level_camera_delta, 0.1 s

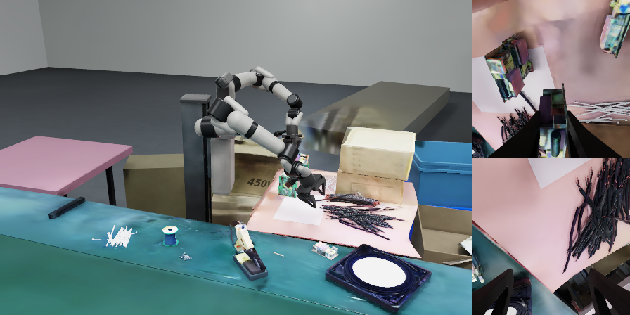R 317 715 1483, 49 86 15, 57 -44 69, 66. L 273 684 1933, 3 96 -28, 54 23 81, 22. Base. Camera 863, 0 34 94, 100 0 0

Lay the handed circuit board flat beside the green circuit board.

R497495515504498498502 L500500473496500504486 B500500500
